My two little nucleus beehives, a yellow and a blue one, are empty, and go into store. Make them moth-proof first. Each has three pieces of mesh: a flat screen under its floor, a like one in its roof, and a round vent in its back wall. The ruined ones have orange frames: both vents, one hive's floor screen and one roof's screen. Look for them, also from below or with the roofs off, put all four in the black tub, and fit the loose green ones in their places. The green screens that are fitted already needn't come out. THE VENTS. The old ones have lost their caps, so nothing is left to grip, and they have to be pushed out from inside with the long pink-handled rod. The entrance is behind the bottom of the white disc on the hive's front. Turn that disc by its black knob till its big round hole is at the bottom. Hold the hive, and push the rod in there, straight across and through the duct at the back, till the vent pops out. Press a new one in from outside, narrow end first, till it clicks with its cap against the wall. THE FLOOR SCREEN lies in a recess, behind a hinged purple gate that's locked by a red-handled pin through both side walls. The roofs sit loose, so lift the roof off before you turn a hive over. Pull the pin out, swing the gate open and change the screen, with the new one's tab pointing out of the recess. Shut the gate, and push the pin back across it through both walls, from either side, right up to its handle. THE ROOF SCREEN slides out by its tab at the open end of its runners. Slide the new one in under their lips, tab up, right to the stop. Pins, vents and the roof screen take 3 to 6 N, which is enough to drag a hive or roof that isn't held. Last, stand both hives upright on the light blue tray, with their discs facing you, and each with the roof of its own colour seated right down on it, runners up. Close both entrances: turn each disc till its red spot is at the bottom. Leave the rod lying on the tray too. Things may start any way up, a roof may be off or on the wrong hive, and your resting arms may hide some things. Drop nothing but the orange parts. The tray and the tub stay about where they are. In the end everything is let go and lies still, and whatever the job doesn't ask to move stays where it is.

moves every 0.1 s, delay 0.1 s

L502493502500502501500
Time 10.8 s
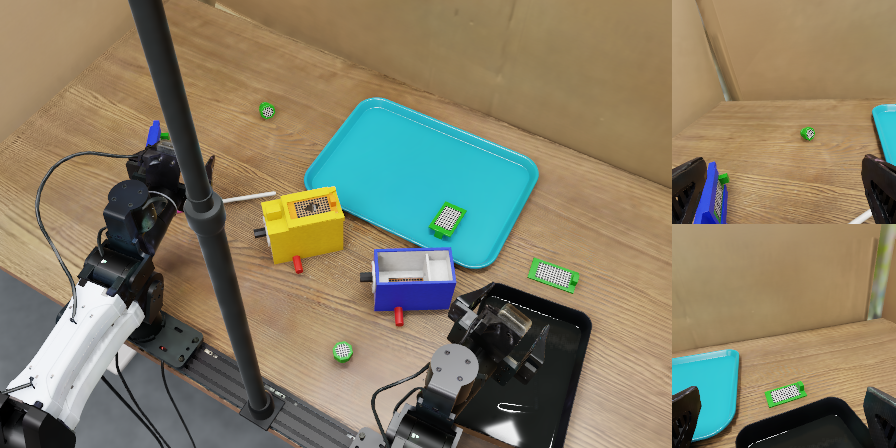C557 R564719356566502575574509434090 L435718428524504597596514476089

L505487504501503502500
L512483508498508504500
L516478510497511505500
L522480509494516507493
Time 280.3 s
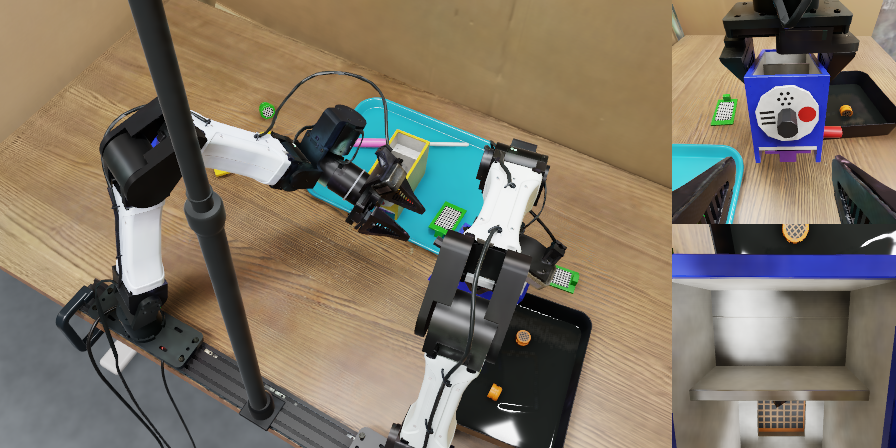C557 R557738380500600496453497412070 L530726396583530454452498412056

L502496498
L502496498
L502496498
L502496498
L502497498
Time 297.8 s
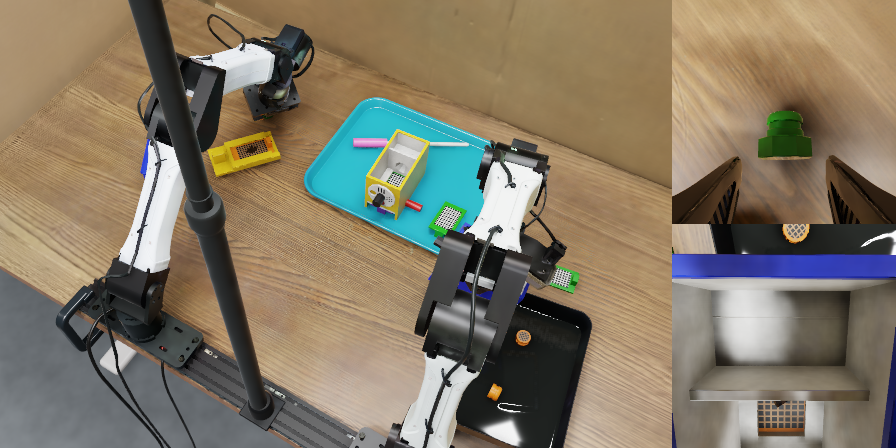C557 R557738380500600496452497412070 L461762494480588543592501540049

L499508503
L499507502
L499506502
L499505502
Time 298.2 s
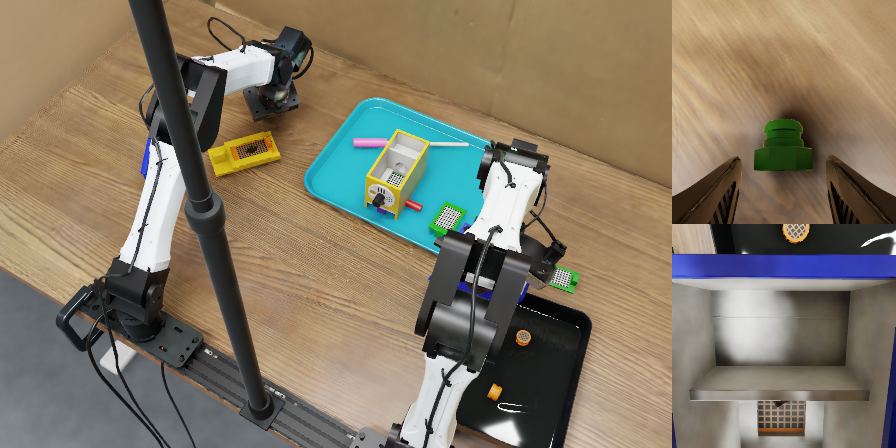C557 R557738380500600496452497412070 L461764496480588543591501541049

L500504501
L500502500
hold
hold
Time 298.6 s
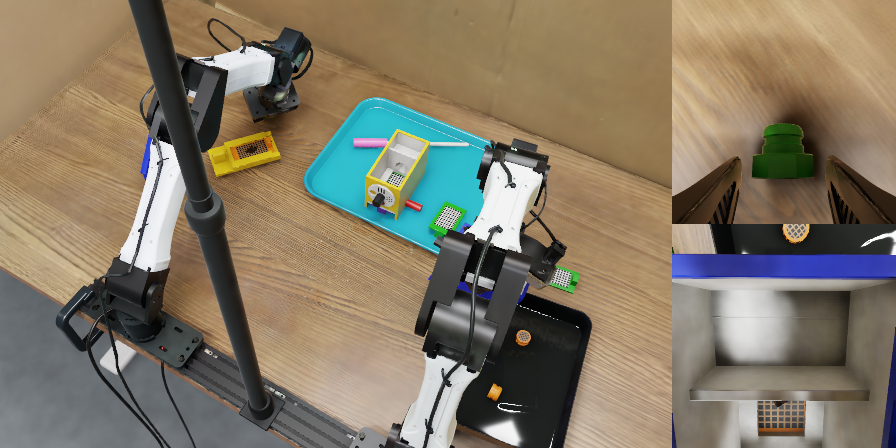C557 R557738380500600496452497412070 L461765496480588543591501541049

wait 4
L500501500500500500460
L500501500500500500460
L500501500499500500469
L500501499499500500469
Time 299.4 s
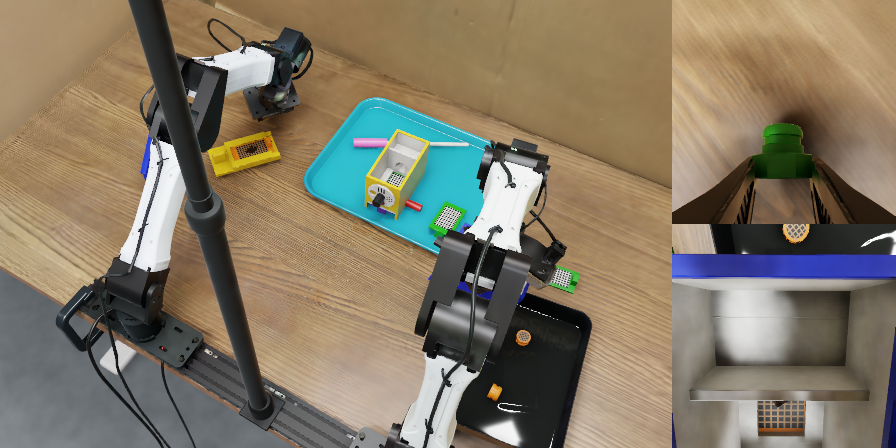C557 R557738380500600496452497412070 L461765496480588543591501541031

L500501499500500500469
hold
L499501498
L499501498
hold
L499501498
L499501498
L499501498
L499501498
L499501498
L499501498
R500499501501498500490 L499493496
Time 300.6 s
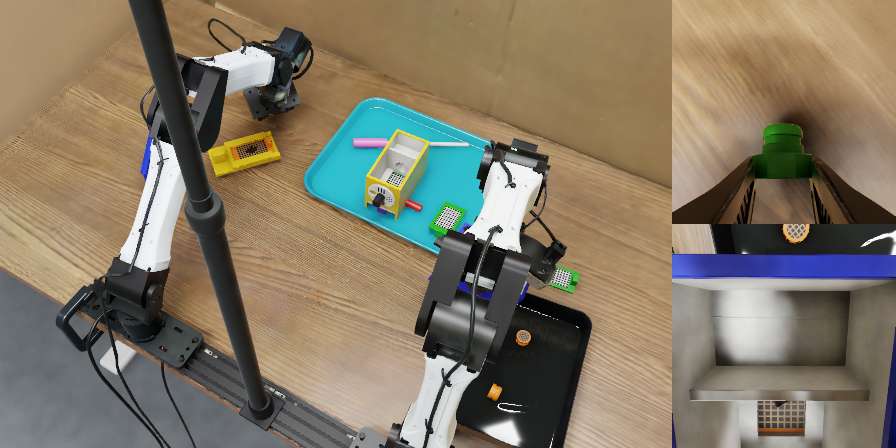C557 R557738380500600496453497412070 L461765497480588543591500541031

R499499501502496500490 L498485495
R498498503505491501490 L498477495
R496497504507486501490 L499470496
R493495503508481502490 L498466491502503497490
R490493500509478502490 L498461487504505495490
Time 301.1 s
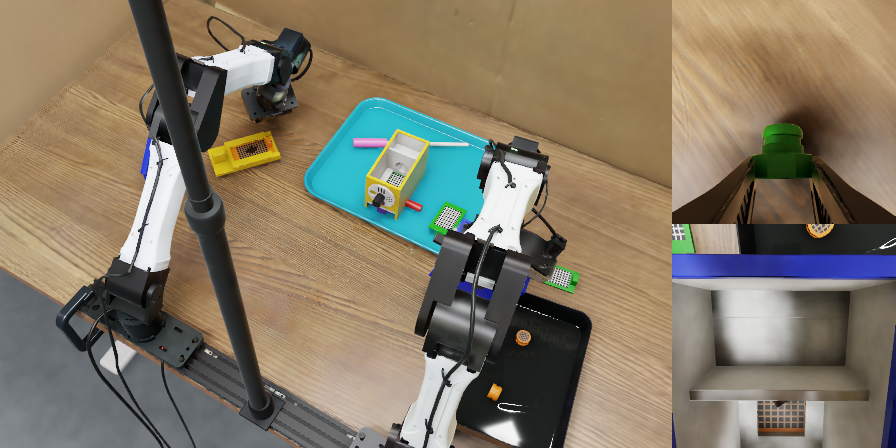C557 R557738384500600502462502407070 L459765493478590539591505540031

R489492499510477502490 L498455478506509492490
R489491499510478501490 L499451475508512490490
R490493498508482501490 L500457477507511490490
R489494498507482501490 L500461475506513490490
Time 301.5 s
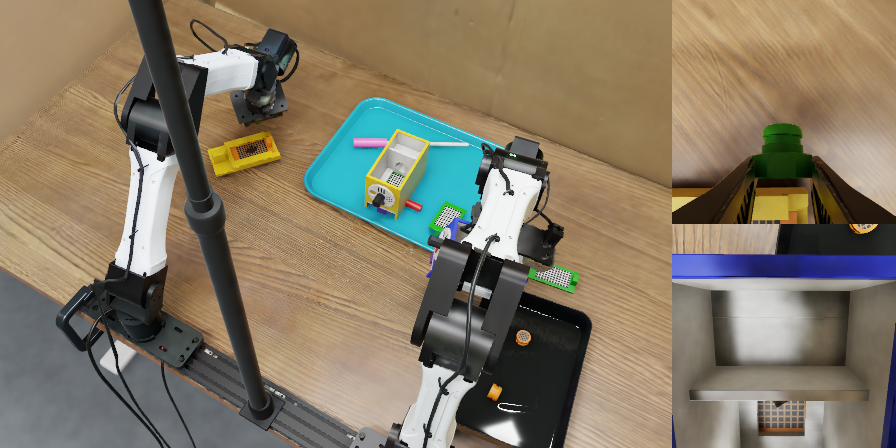C557 R555737386498599511480510403070 L457757485486589544594498534031

R488495499508482501490 L500466471506515489490
R488495499508482501490 L500469467505515490490
R487493500509482500490 L501466467506516489490
R486493501509481500490 L503465467507517488490
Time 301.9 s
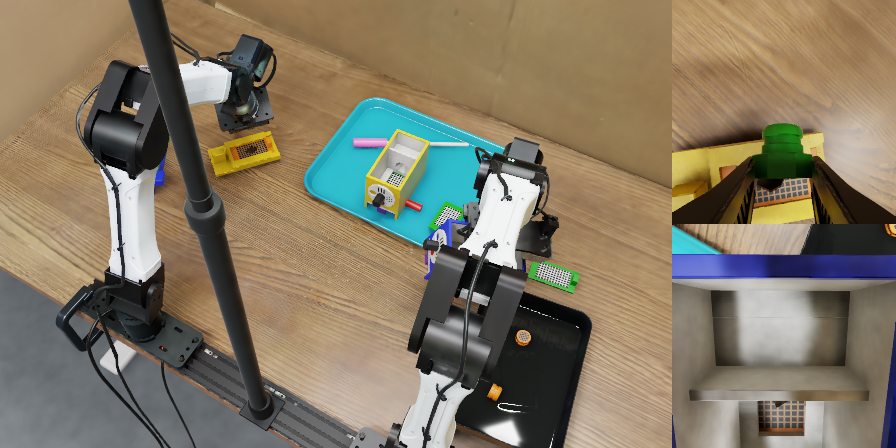C557 R553736387495598519499519402070 L454749473501587549597487520031

R486493501509482500490 L503467468507517488490
R484494501509481500490 L503467468507517488490
R483494502509480500490 L503468466507518488490
R482494501509481500490 L504470468507518488490
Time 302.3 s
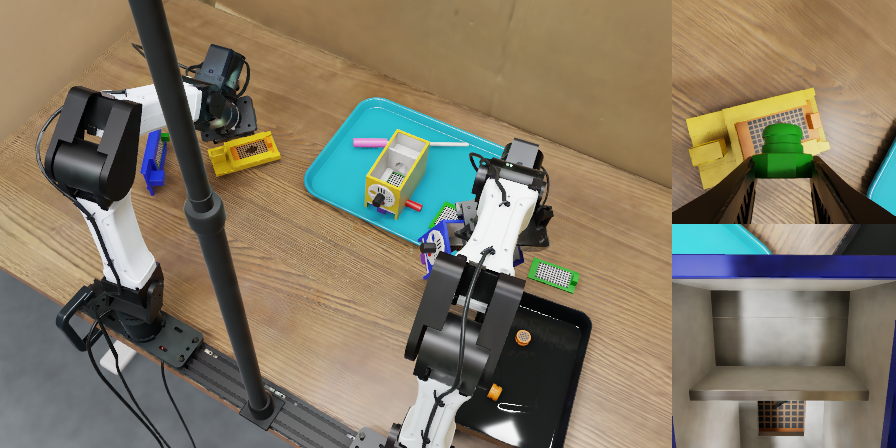C557 R551735389493596526515527405070 L451742461517584551597477506031

R482493502509481500490 L505470467506518488490
R480493502510481499490 L505472464505518488490
R479493503510481499490 L504474461504518489490
R477492503510480499490 L505472460505519488490
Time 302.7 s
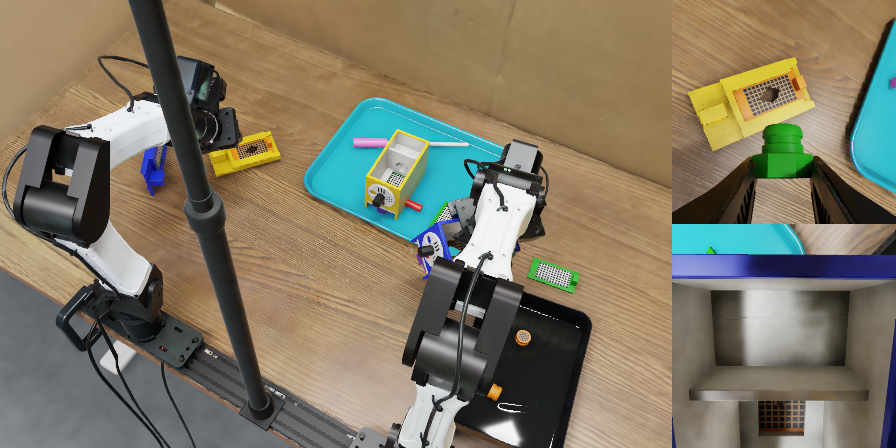C557 R550734391490594532528533410070 L449737451530580551595469494031

R477492504510479499490 L506470461507520487490
R478493504510480499490 L507471465507519487490
R477493503511480499490 L507470464507520487490
R477493503511480499490 L507470462507520486490
